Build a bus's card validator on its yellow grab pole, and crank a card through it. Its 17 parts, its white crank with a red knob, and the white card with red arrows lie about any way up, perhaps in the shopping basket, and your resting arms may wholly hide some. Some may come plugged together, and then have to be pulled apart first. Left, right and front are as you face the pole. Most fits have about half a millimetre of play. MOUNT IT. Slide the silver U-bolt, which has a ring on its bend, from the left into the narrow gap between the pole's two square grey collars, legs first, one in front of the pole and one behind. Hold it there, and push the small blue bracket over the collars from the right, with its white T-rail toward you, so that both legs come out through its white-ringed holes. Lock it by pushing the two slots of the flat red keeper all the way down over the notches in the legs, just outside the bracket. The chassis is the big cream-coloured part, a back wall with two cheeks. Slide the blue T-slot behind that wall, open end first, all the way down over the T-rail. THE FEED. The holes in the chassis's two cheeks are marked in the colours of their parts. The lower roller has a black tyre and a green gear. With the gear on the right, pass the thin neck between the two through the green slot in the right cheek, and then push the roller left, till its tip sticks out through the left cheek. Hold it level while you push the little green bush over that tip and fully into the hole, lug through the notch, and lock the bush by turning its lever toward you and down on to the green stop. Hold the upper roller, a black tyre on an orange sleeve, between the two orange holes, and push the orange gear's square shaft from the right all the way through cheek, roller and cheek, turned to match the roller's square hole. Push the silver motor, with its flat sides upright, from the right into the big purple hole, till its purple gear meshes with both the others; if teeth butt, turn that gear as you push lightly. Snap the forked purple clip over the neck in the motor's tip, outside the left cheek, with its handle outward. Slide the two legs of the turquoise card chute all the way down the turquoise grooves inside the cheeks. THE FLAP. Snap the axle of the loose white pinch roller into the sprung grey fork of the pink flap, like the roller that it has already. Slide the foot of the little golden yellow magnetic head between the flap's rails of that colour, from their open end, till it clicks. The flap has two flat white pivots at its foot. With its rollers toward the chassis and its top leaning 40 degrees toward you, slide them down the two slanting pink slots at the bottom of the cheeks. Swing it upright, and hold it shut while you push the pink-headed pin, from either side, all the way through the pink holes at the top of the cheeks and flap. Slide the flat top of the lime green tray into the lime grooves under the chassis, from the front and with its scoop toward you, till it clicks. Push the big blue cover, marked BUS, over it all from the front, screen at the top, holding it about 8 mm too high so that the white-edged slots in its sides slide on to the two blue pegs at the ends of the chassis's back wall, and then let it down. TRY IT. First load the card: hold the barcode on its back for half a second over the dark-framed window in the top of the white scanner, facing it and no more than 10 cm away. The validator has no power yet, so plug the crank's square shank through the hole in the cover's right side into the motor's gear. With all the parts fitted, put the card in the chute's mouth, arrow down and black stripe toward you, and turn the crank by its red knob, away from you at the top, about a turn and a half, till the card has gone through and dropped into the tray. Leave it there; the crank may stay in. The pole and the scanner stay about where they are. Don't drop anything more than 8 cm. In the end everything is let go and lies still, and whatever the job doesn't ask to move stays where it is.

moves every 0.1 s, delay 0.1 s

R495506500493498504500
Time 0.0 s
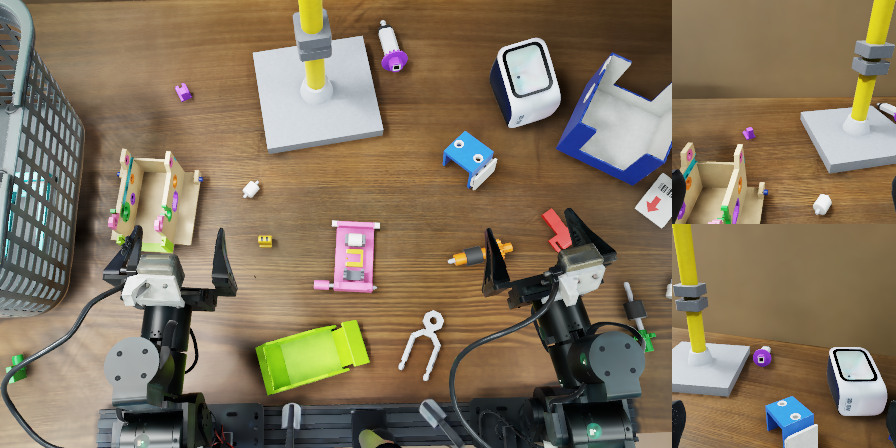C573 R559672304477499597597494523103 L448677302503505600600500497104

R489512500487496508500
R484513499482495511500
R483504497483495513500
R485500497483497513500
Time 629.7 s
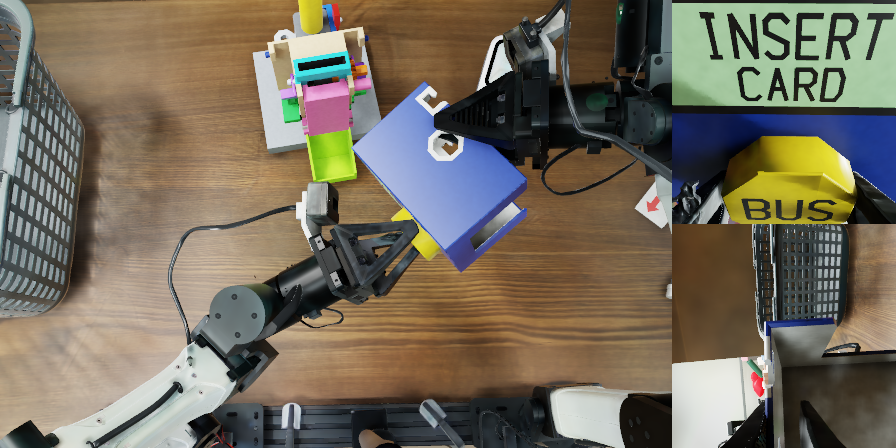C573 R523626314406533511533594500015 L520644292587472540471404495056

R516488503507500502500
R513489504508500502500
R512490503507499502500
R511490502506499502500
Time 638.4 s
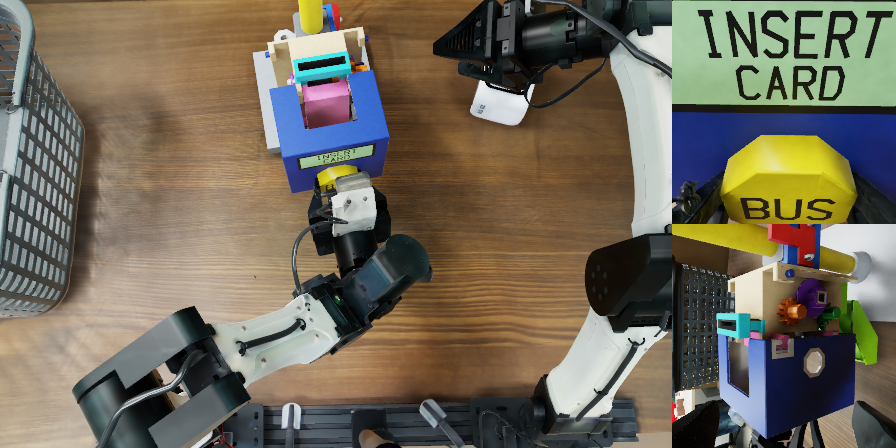C573 R532653351420557519560579514069 L499686325479522595598500521055

L502501506
L502501506
L503501505
L503501505
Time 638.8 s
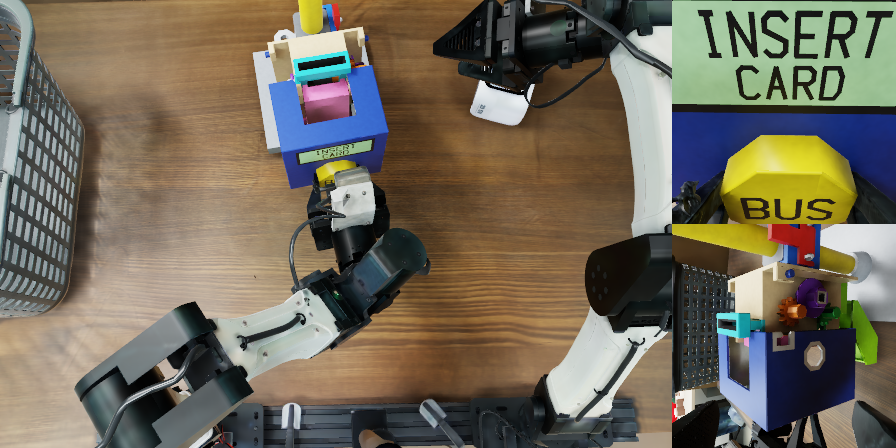C573 R532653351420557519560579514069 L499686326479522595598500521055

L502501506
L502501507
L502501508
L501501508
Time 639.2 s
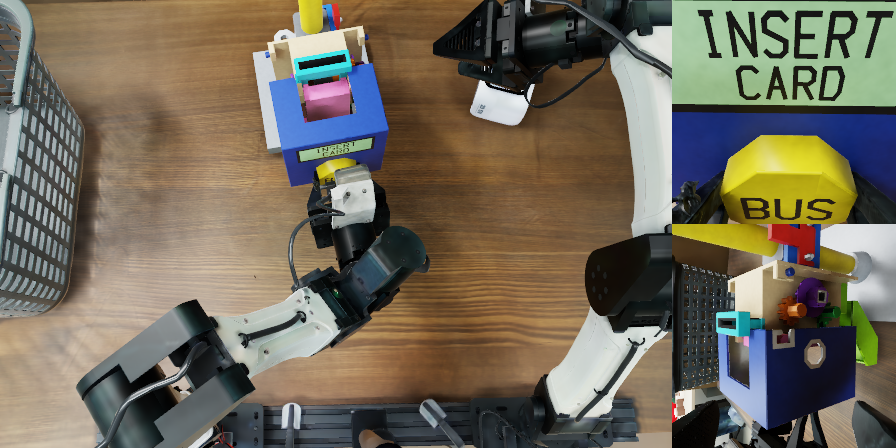C573 R532653351420557519560579514069 L499686327479522595598500521055

L501501509
L501501510
L501501507
L501502506
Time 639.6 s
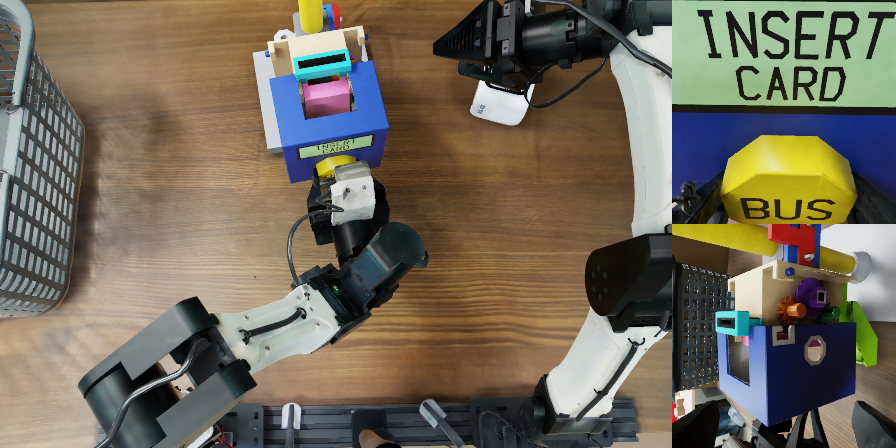C573 R532653351420557519560579514069 L499686328479522595598501521056

L501502506
L501502506
L501502506
L501501505
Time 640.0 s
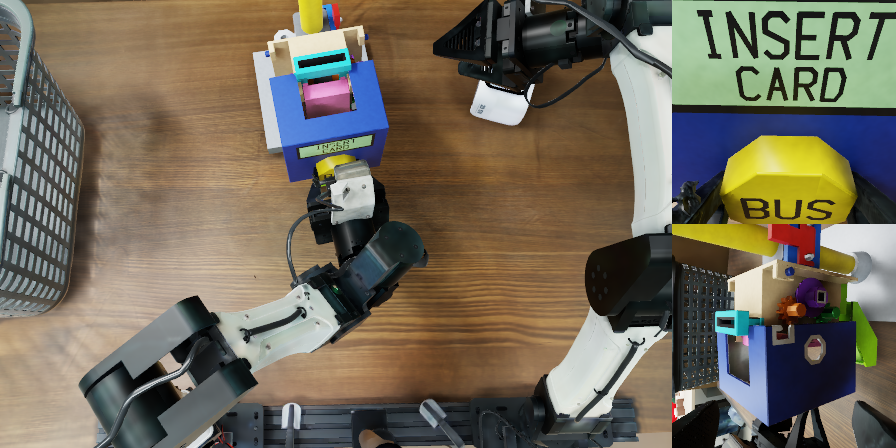C573 R532653351420557519560579514069 L499686329480522595598501521056

L502500504
L502498502
L502497502
L502497502
L501497502
L501497502
L501497502
L501497502
L501497502
L501497502
L503497500500501499490
L504497498499501498490
L504497497498502498490
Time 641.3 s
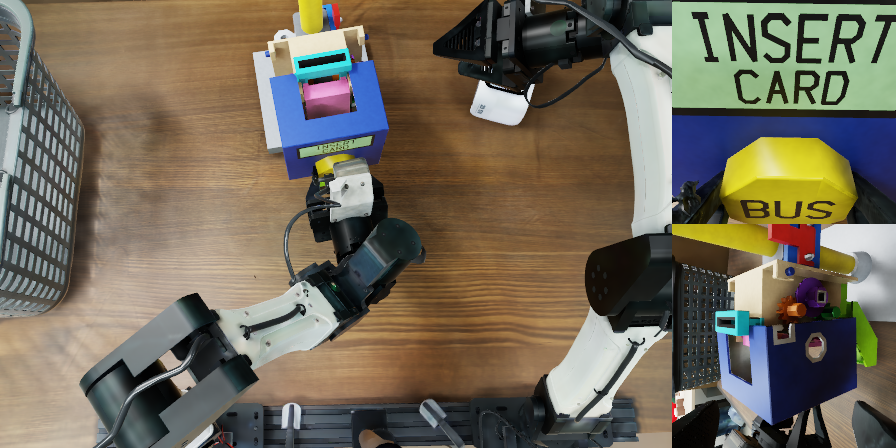C573 R532653351420557519560579514069 L499687329480523595598501520056

L504496496498502497490
L504496494498502497490
L504496493497502496490
L504496493497503496490
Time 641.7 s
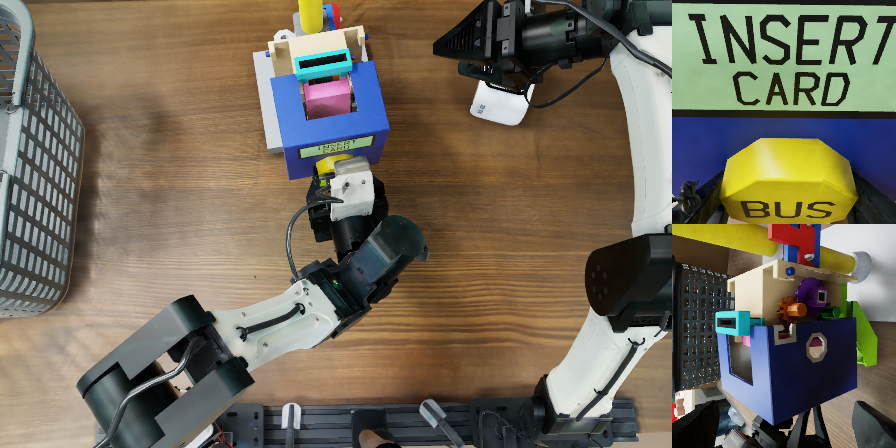C573 R532653351420557519560579514069 L499687329480526594598502520056

L505497492498503496490
L505498492498503496490
L505498492498503496490
L504499493498502496490
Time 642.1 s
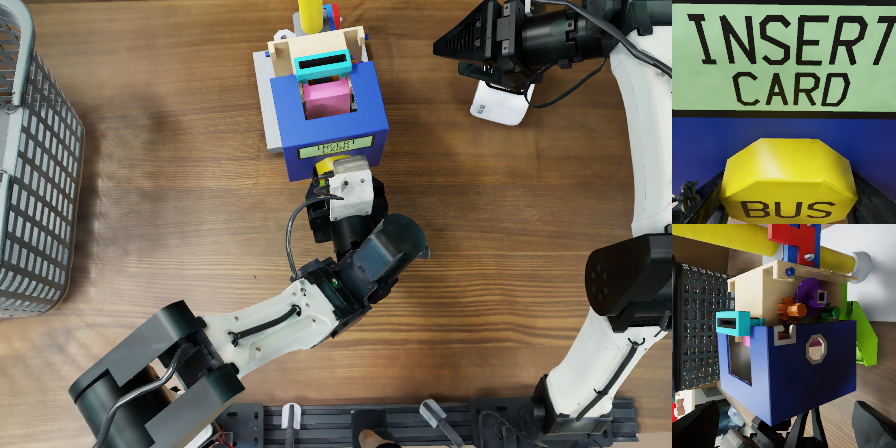C573 R532653351420557519560579514069 L499687328481529594598501520056

L503499495499502497490
L503495496501501496490
L503494496501501497490
L503494495501501497490
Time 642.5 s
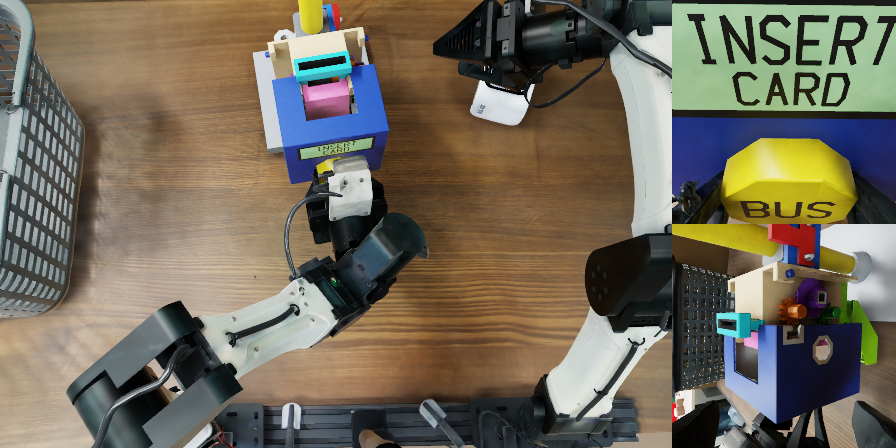C573 R532653351420557519560579514069 L499688328482531593598501518056

L503494495501501497490
L503494495501501497490
L503494495501501497490
L503494495
L502494496
L501497496
